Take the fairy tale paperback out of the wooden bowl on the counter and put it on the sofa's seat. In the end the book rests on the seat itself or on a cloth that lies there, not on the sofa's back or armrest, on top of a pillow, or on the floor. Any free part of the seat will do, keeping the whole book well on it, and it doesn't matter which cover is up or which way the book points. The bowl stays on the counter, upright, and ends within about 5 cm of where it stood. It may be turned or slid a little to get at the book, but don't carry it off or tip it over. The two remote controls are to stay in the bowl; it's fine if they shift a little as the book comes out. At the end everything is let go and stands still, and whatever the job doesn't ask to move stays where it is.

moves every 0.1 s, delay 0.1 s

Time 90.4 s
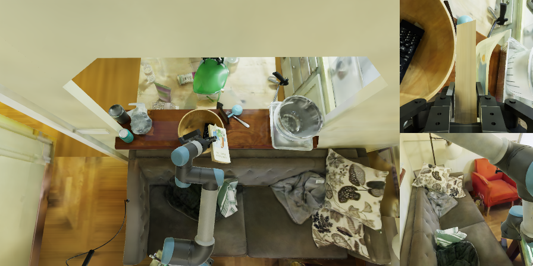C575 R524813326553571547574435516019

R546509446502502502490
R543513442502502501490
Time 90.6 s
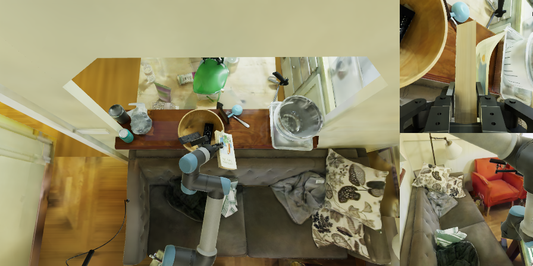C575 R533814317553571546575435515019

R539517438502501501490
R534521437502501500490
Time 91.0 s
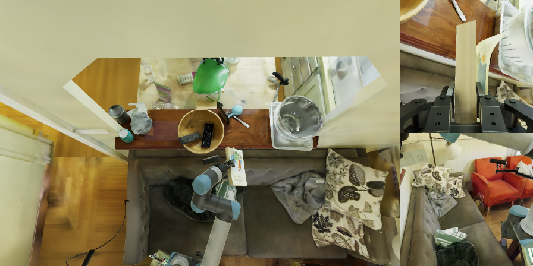C575 R547821296552571547576436512019

R518532438502501500490
R514532442502501499490
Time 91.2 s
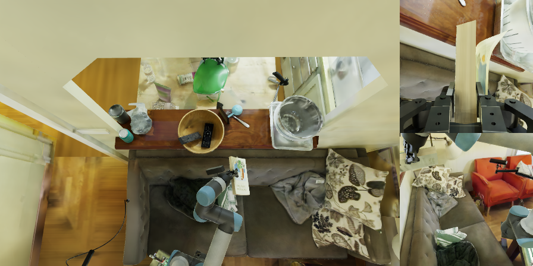C575 R551826284553570548576436511019

R510533448
R507532454502501499490
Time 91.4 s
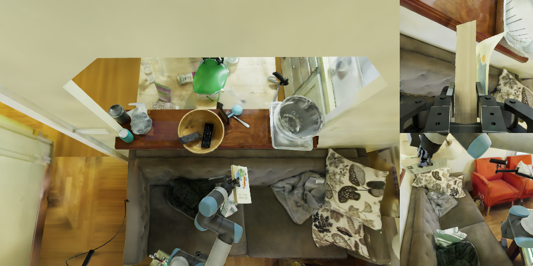C575 R553832274553569548576435510019

R504529461
R502524468
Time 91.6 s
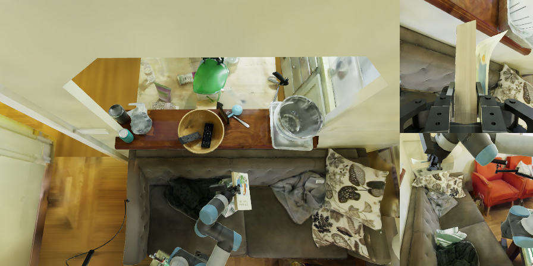C575 R555838266554569549575435509019

R501519477501500499490
R500512485
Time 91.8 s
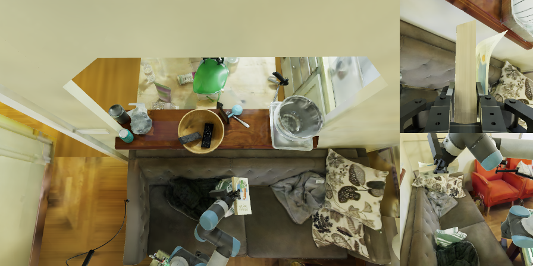C575 R555842261554568549575435508019

R500506494
R500502498
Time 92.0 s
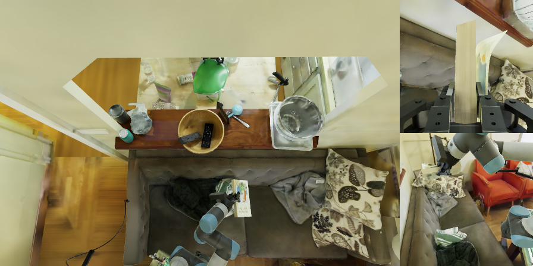C575 R555844258555568549575434508019

R500502500
hold
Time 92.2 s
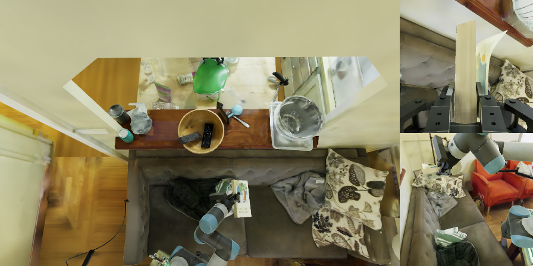C575 R555844258555567549575434508019

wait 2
R503503502
R511509508
R525519516499500501490
R539530524
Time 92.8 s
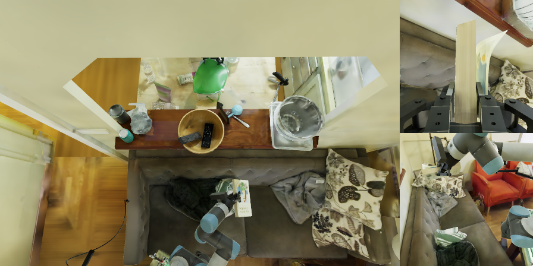C575 R557845260555567550575434508019

R554542529498501502490
R567552531498501502490
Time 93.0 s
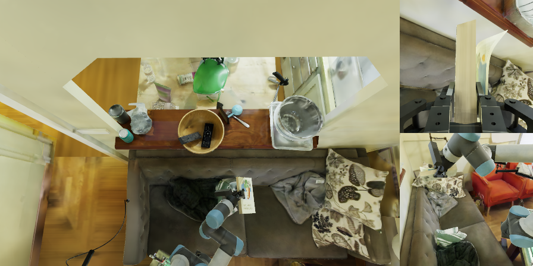C575 R565851264554568549575435508019

R579565529498501503490
R589575524498500503490
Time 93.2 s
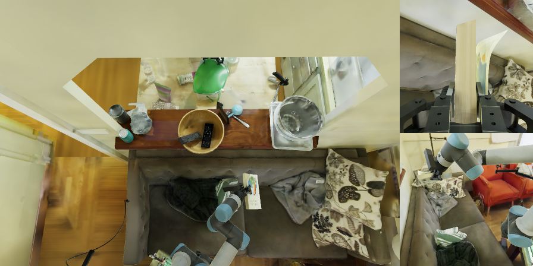C575 R577860270554570548576436508019

R597587516498500503490
R602598505
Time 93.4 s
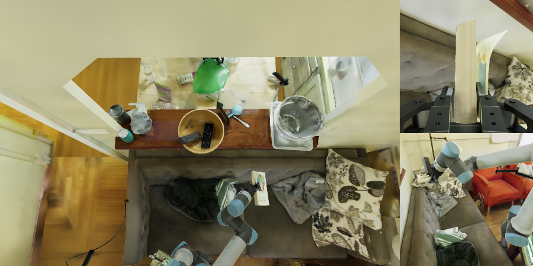C575 R593874274552571547577437509019

R604608492499500502490
R602616478500501502490
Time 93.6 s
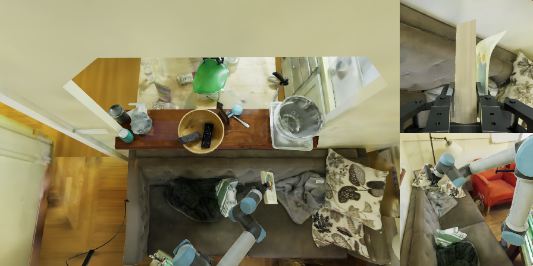C575 R611891275552572546578438509019

R564578481
R559581472
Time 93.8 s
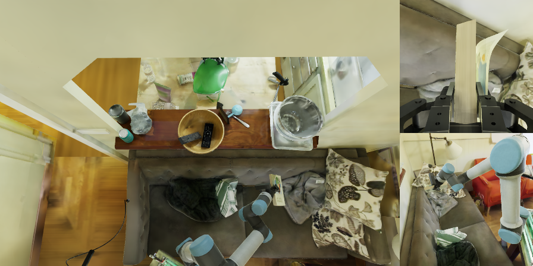C575 R629911271551573546579439509019

R559592461501500501490
R553584463
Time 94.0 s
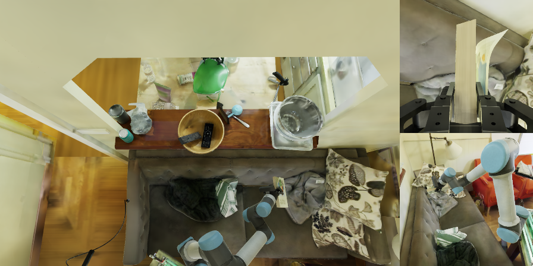C575 R638923267551572546579439508019

R543584457
R538591447501500501490
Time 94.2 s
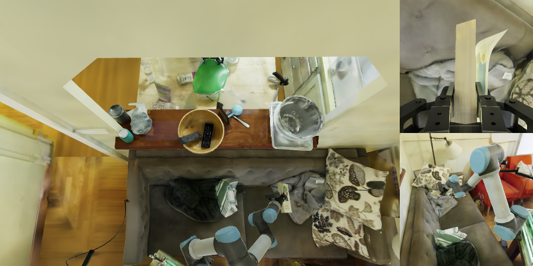C575 R648939260551572547579439508019

R533583452
R523580449502501501490
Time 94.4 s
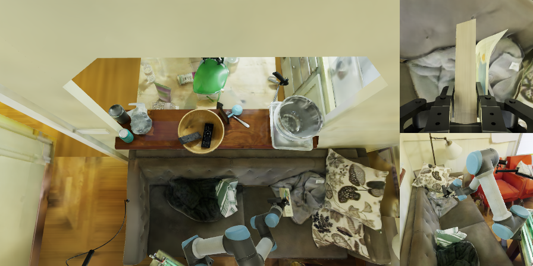C575 R655956250550572547579440507019

R516583444502501500490
R514610422503501499490
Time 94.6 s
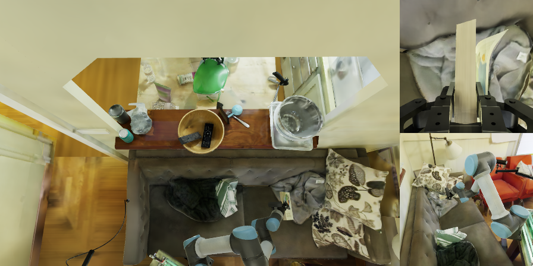C575 R659967243551572548579440506019

R501600427503501499490
R490589433503501499490
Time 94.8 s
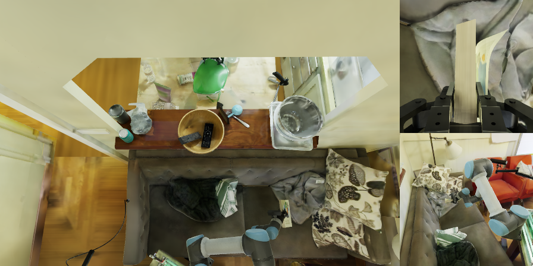C575 R662986229552570549579439505019

R483579441503501499490
R478567450502501498490
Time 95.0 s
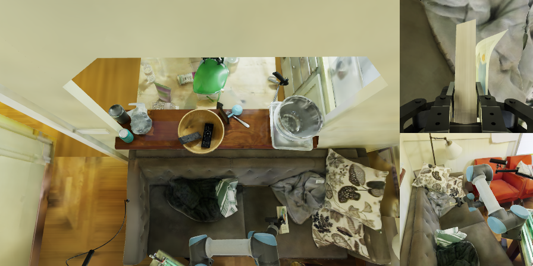C575 R660999217553569550578438503019

R477555460502501498490
R478542469
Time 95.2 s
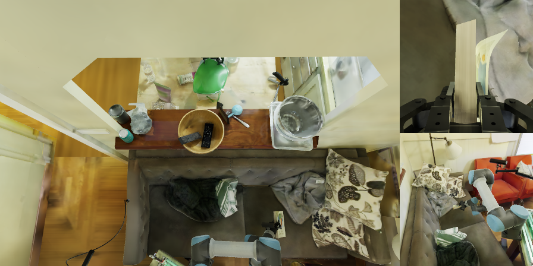C575 R657999209554567550577437502019

R482530478502501499490
R488519487
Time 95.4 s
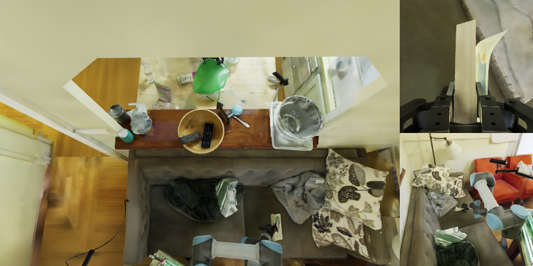C575 R653999203555566551577436501019

R494510495
R498504499
